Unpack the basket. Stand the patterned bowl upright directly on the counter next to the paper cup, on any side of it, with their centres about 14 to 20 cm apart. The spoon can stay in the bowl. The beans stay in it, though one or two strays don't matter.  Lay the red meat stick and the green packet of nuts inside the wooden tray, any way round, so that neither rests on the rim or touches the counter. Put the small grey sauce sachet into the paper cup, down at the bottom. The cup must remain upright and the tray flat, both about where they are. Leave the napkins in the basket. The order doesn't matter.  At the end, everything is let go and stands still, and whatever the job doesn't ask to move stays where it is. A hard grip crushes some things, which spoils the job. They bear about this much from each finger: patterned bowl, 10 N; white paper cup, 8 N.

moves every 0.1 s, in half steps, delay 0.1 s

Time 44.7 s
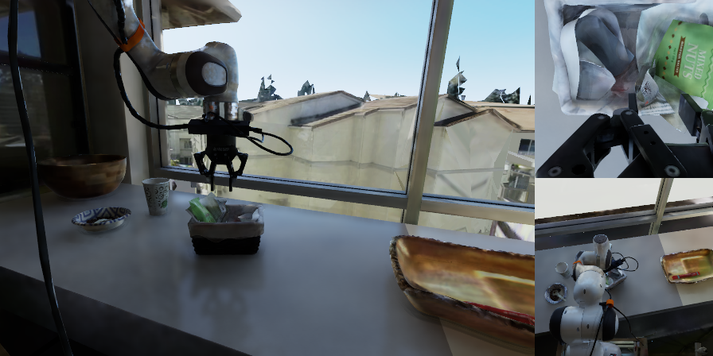C513 R469553420500600500400500499044e411435329

R499532477500504500484
R500544473500504500480
R498552473502504500489
R500554484504502499494
R500552490
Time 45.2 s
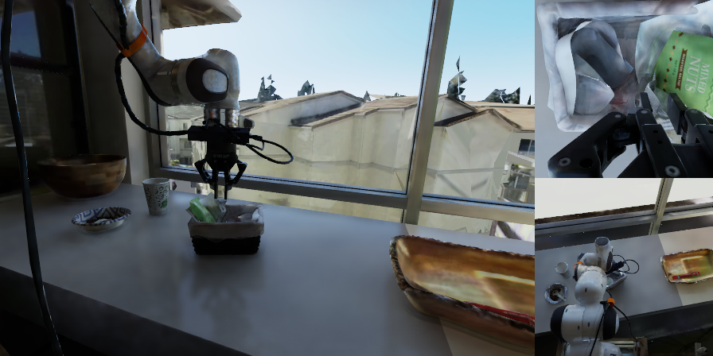C513 R469559416498600498400498501021e412435330

R501552494
R501550496
R500544498
R500538498
R502528498
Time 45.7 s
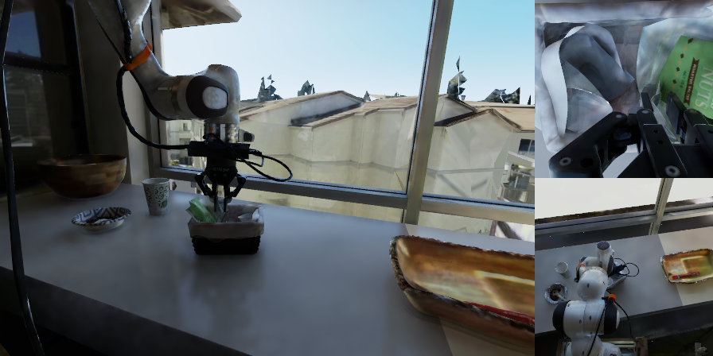C513 R469567416498600498400498501021e415437333

R502522498
R503516497
R501512496
R501510496
R501508496
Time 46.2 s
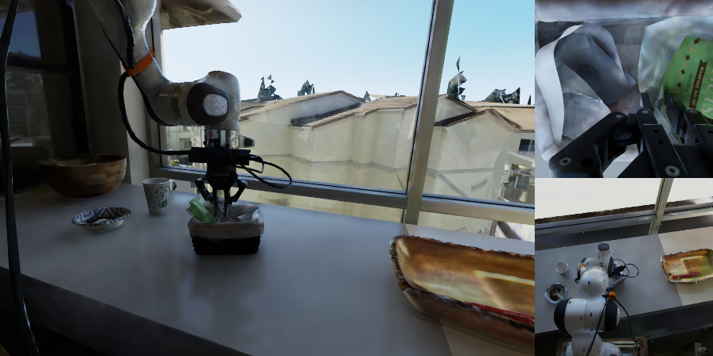C513 R469569416498600498400498501021e416437335

R501508496
R501508496
R501508496
R499506496
R499502496
hold
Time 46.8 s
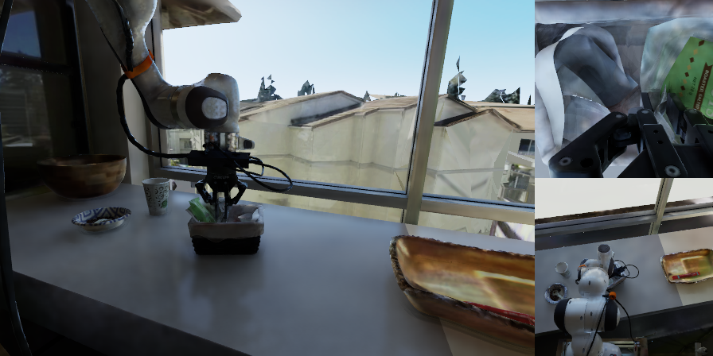C513 R469571416499600500400499501021e416437335

R498494500
R498494500
R498494500498500498478
R498494500498500498478
R498496498498500500481
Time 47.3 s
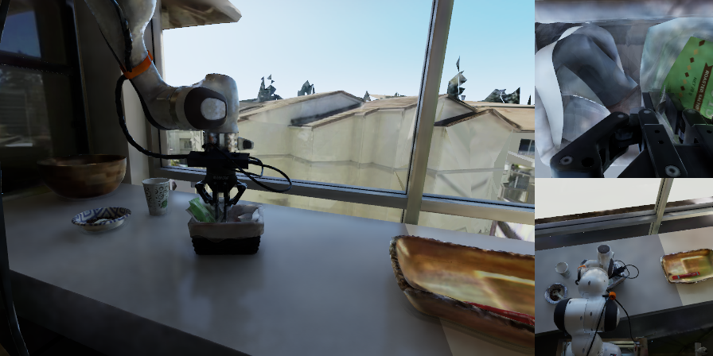C513 R469571416500600500400500500012e416437335

R501498496498502500487
R501500494498502500487
R501500496498502500487
hold
hold
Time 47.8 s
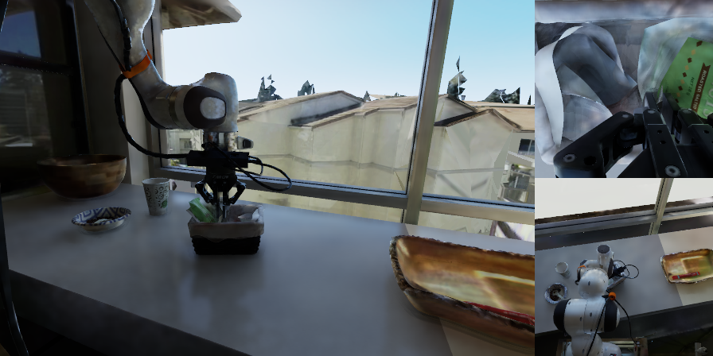C513 R469570416500600500400500501012e415437334

hold
hold
R498484498
R498468500
R498452500
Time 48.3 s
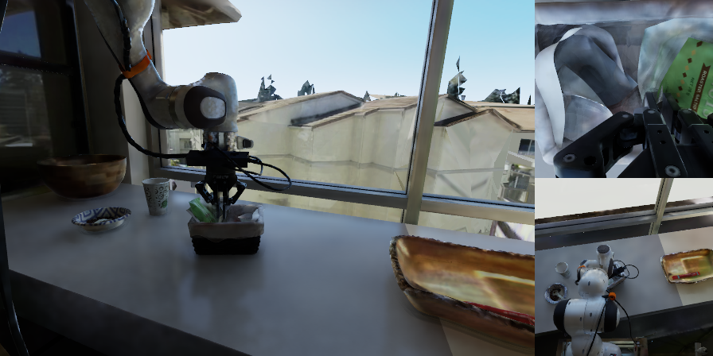C513 R469570416500600500400500501012e415437333

R498442500
R500428502
R499418504
R501408506
R501402506
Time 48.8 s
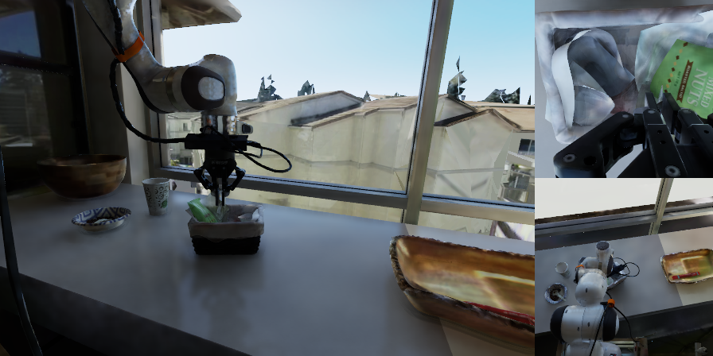C513 R469559415501600500400501501012e411435328

R501398506
R500398508
R500428508
R500458510
R500484510
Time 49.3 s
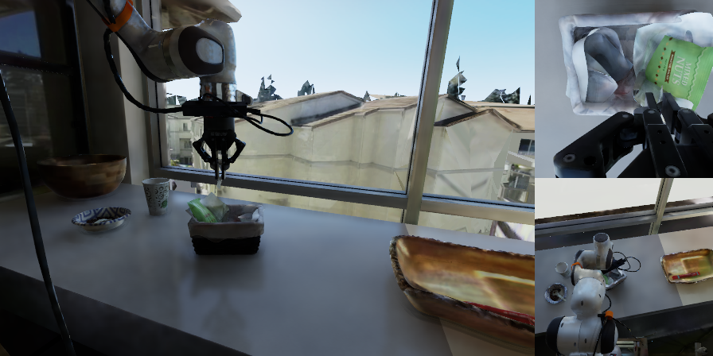C513 R469541414502600500400502502012e406433321

R500498510
R502502511
R502502511
R502504511
R500504508
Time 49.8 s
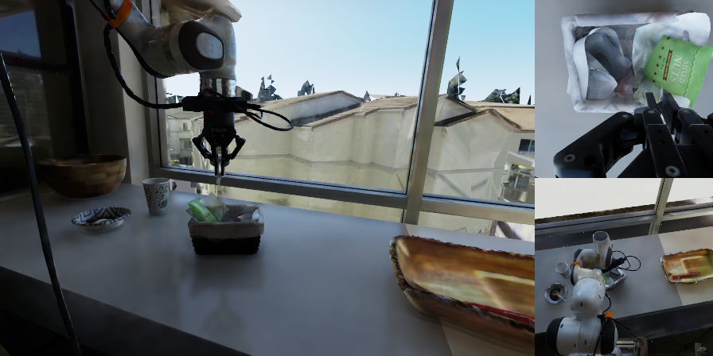C513 R469541415501600499400501501012e406433321

R499502506
hold
hold
hold
hold
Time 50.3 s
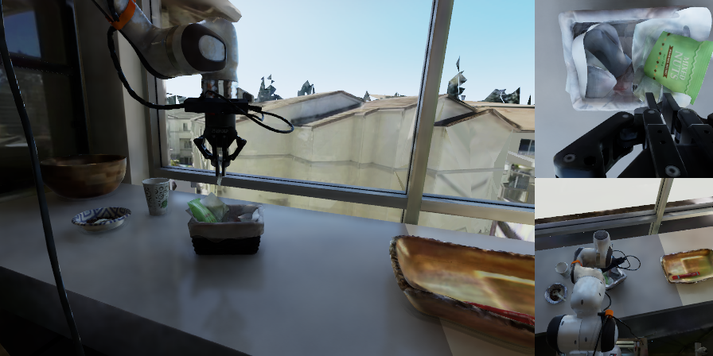C513 R469542416500600500400500502012e407433322

hold
hold
hold
hold
hold
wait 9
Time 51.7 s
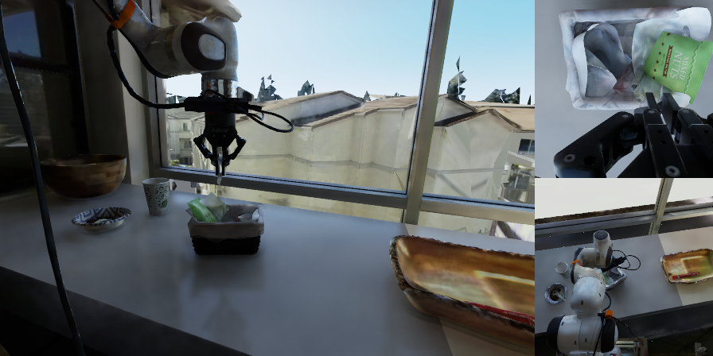C513 R469541416500600500400500501012e406433322

hold
R481502512
R463502526500500502490
R443502542
R430504554499502504490
R427504559
R428506563
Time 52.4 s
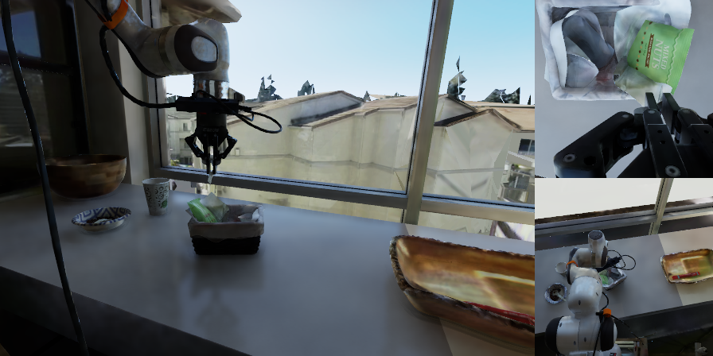C513 R459541422498600500400498499012e406433323

R432506564499504504490
R435508569499504504490
R436508572499504506490
R438508574497504505490
R435508575497506505490
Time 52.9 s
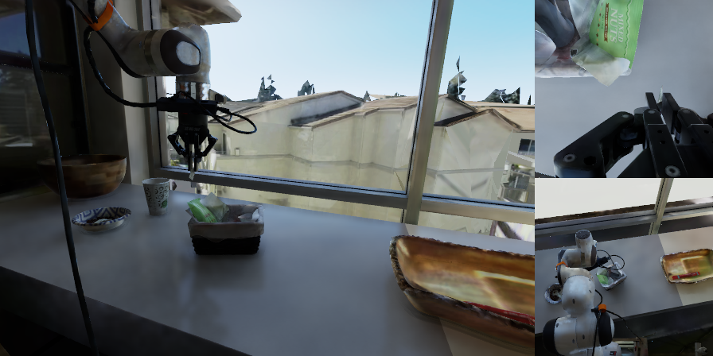C513 R446541430496600501400496499012e405433325

R435508577497506505490
R433508577497506505490
R433510577497504505490
R433510577497504503490
R433510577
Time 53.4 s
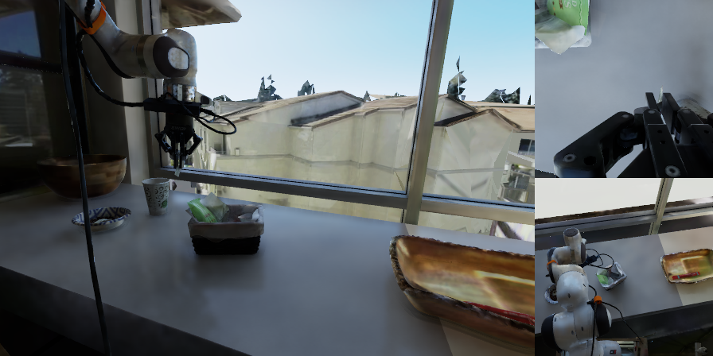C513 R433542440493600501400493499012e405435331

R433510577497506503490
R433510577497506503490
R433510577497504503490
R433510577
R436512574
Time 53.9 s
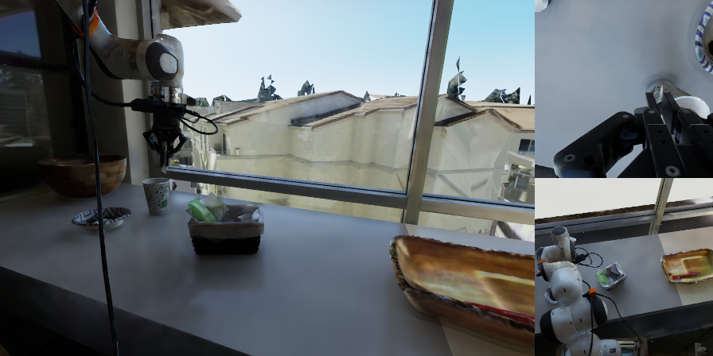C513 R419542451491600501400491499012e406437338

R444512567
R456512560498506502490
R475510546
R482510541
R485510538
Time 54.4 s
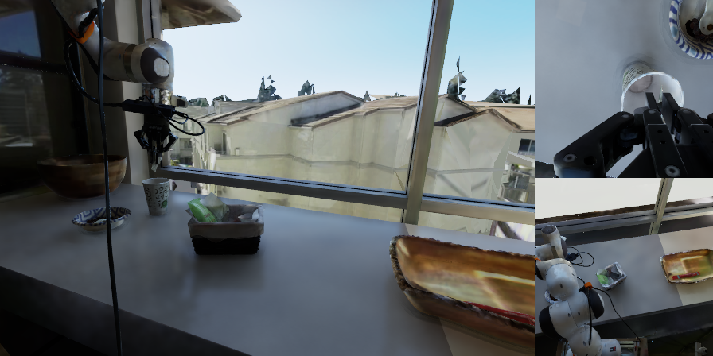C513 R409542459489599501401489499012e406439344

R484510535
R484510533
R485510531
R487510532
R489512530
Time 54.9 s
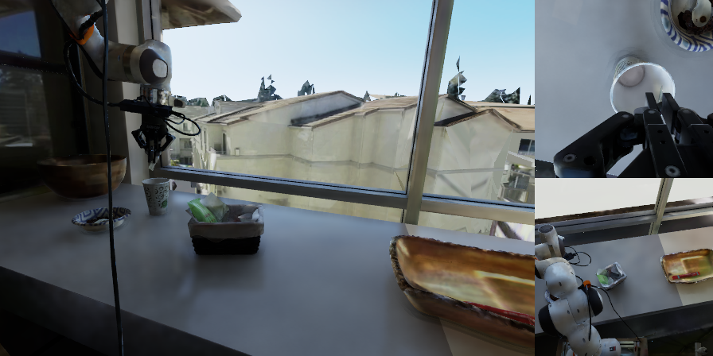C513 R406542461489599501401489500012e406440346

R491512529
R496512526
R501512523
R504510519
R504510517
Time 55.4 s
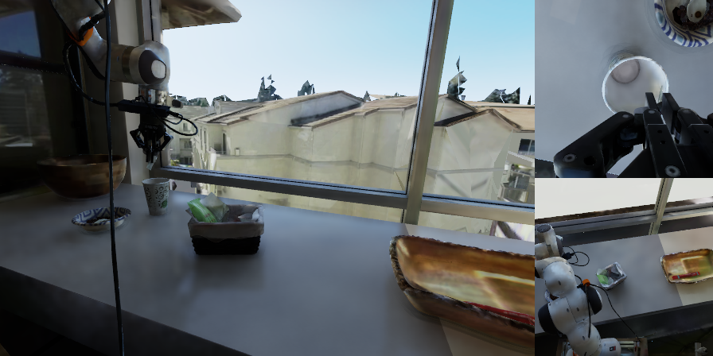C513 R403542463488599501401488500012e406441348

R504510517
R503510515
R501508513
R503506507
hold
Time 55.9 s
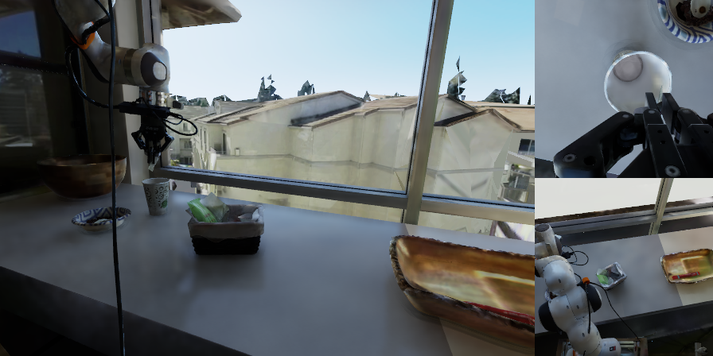C513 R404544466490600500401490501012e406442350

hold
R501496496
R501496496
R501496496
R501498496
R501498496
R501498496
R499498496
R499498496
R499498496
R501498496
R501498496
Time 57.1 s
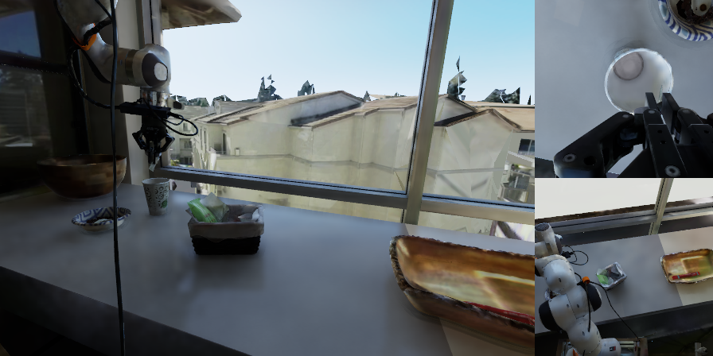C513 R404544466490599500401490502012e407443351

R501500496
R501502496
R501502496
R501502496
hold
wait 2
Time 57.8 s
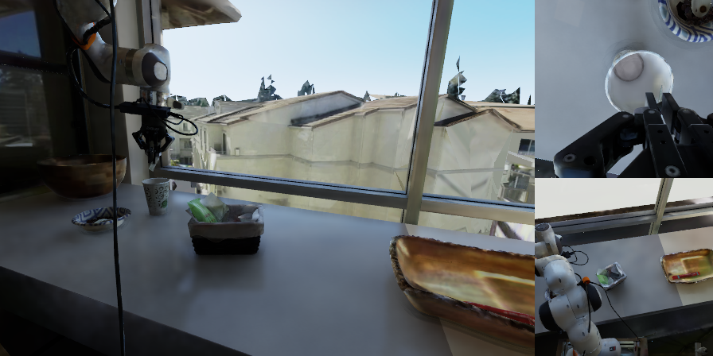C513 R404544465490600500401490502012e406442350

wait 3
R500516498
R500532492
R501546494
R502556500
R501560506
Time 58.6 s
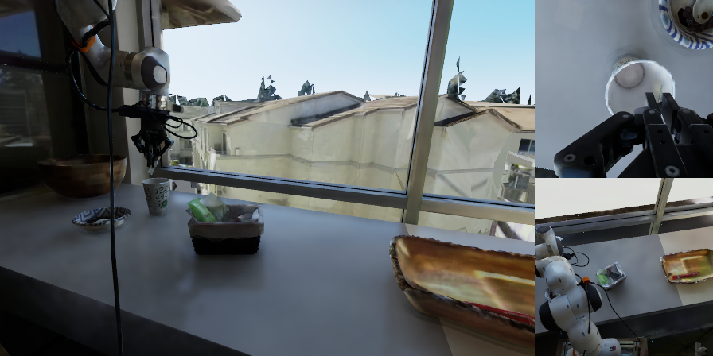C513 R404547463490599498401490502012e407442350

R501564513
R503568515
R504568517
R504554517
R504548519
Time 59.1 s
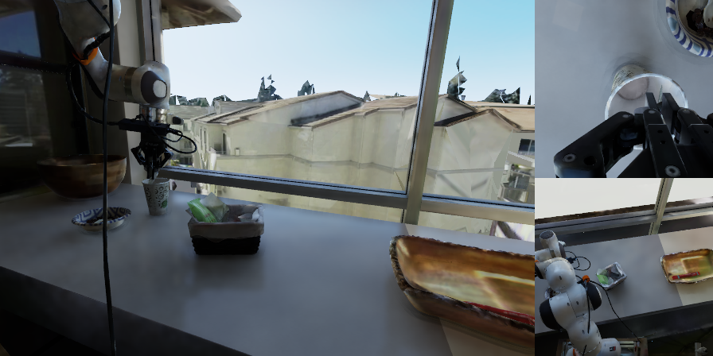C513 R404558462490599498401490502012e407444352

R502542519
R502540519
R502536519
R502534519
R502532519
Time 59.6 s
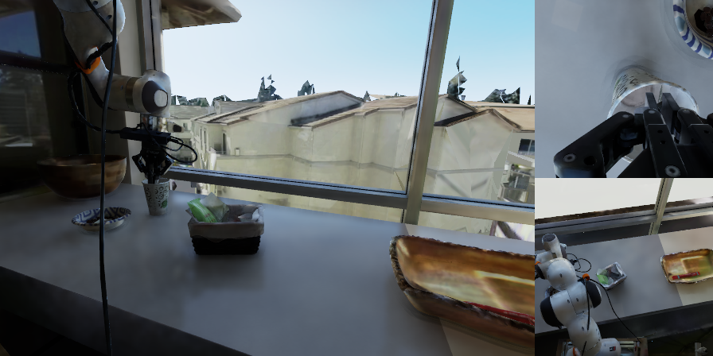C513 R404562462490599498401490502012e408445354

R502528519
R502526517
R502524517
R502522517
R502522517
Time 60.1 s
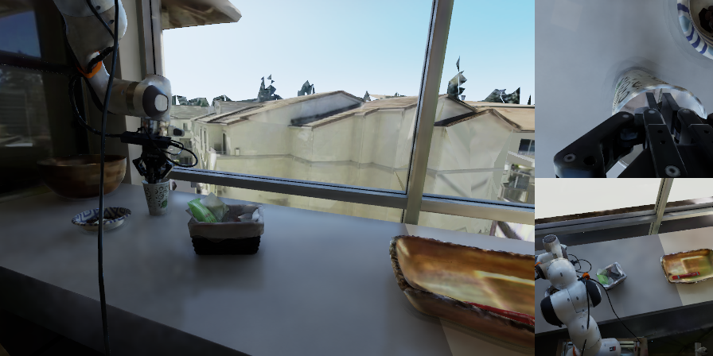C513 R404565462489599498401489502012e408446356

R502520519
R502518519
R500516518
R500514518
R500514518
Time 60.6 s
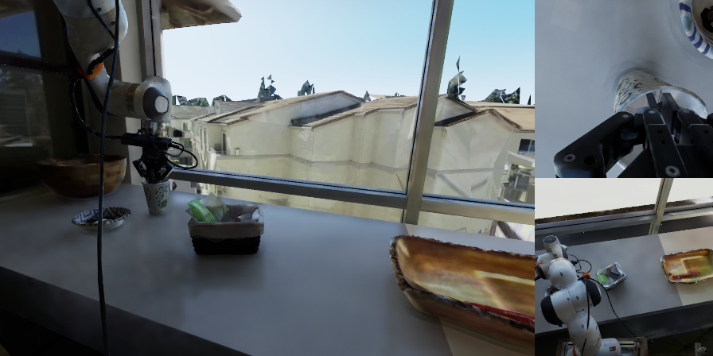C513 R404566462490599499401490502012e409446356

R501512515
R499510512502498500514
R500504508500498500509
R501498506500500502509
R501496506
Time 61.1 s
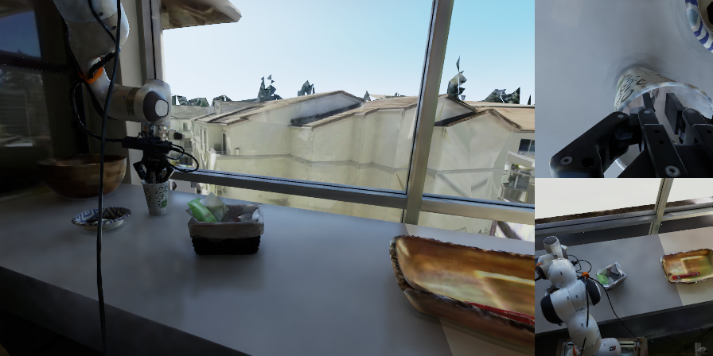C513 R404568464490599500401490501020e409447357

R501496504
hold
hold
R497500495
R497500495
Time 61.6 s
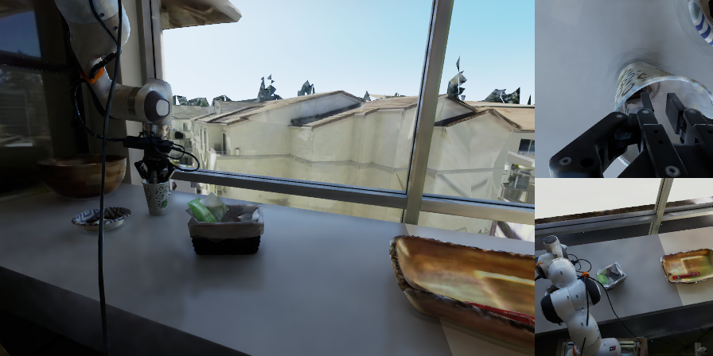C513 R405568465490599500401490501020e409448358

R497498495
R497498495
R497498495
R497498497
hold
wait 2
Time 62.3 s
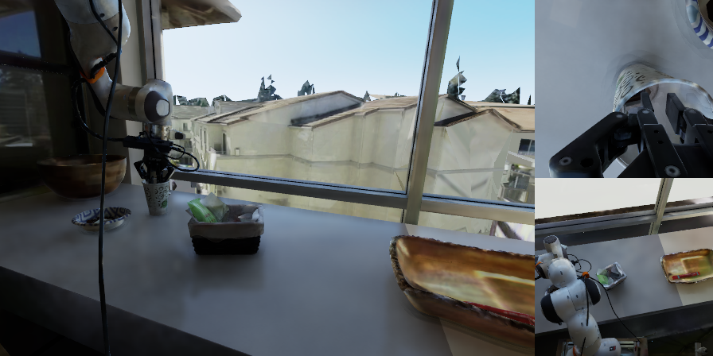C513 R404568464489599500401489501020e409448358

R500480498
R500462498
R500444498
R501432496
R499426494
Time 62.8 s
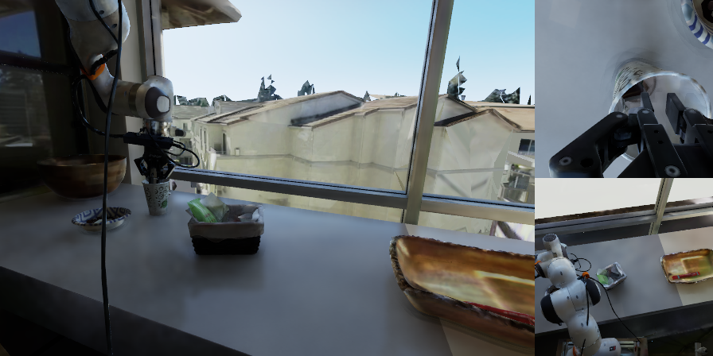C513 R404564465489599499401489502020e408447357

R500424492
R500420490501500496500
R503414488499500494500
R518422473500500490500
R534434459499500485500
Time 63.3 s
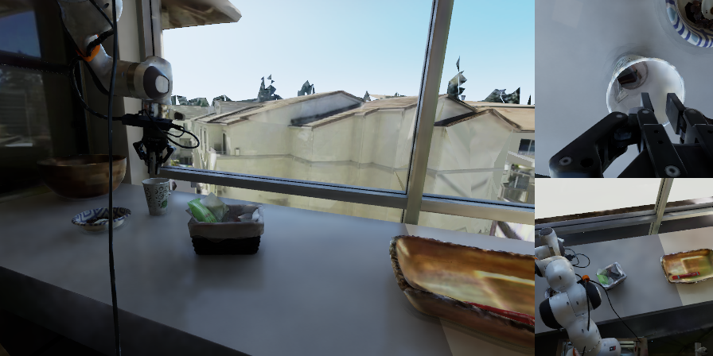C513 R405549465490599499401490501020e407443351

R553458440498500483500
R568478425498500481500
R575492417498500481500
R578498411498500481500
R576498409499500479500
